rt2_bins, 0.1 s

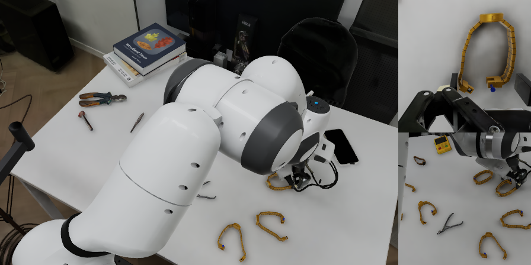R 615 -150 14, -1 -1 -100, 64 77 -2, 73. Camera -11 -190 962, 53 32 -79, 52 -85 0

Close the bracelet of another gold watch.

0 128 128 129 128 128 127 77
